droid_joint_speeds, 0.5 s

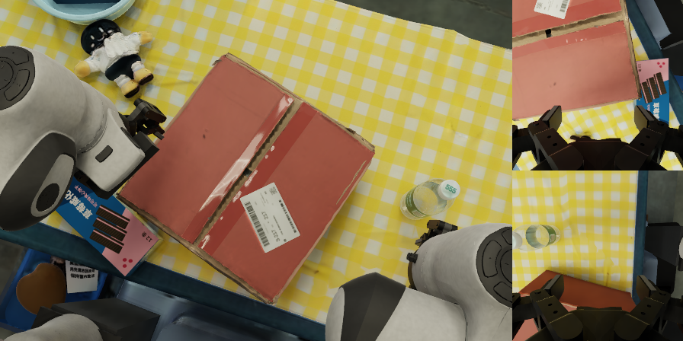R joints 1 -40 0 -153 -1 113 46, 337 -250 309, 0 -2 -100, -100 -1 0, 85. L joints -11 -37 6 -153 -6 121 69, 362 194 305, 7 -16 -99, -89 44 -13, 85. Camera 248 -42 1102, 19 7 -98, 35 -94 0

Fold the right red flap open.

[0.00, 0.00, 0.00, 0.00, 0.00, 0.00, 0.00, 0.00, -0.30, 0.18, 0.17, 0.09, -0.18, 0.13, 0.66, 0.00]
